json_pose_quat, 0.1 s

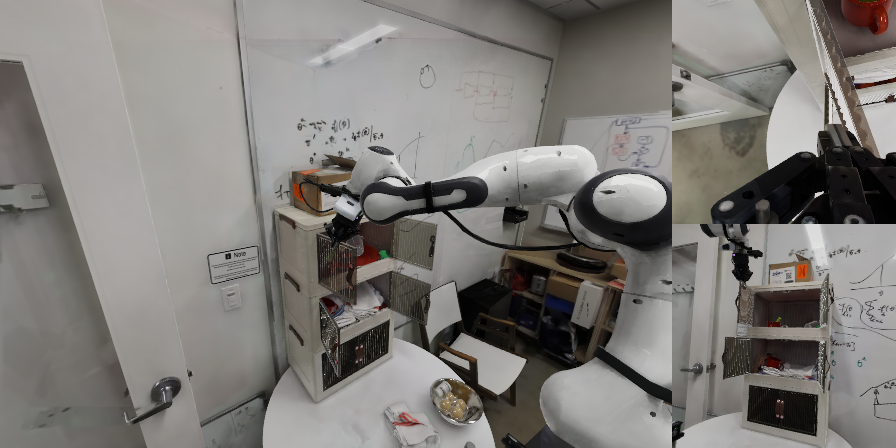R 687 139 775, 45 19 -87, -5 -97 -24, 0. Camera -21 505 1105, 84 -44 -31, -47 -88 -2
{"arm": {"position": [0.687, 0.139, 0.775], "rotation": [0.112, -0.967, 0.050, -0.225], "gripper": 0.000}}

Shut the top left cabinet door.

{"arm": {"position": [0.692, 0.096, 0.768], "rotation": [0.117, -0.953, 0.074, -0.268]}}
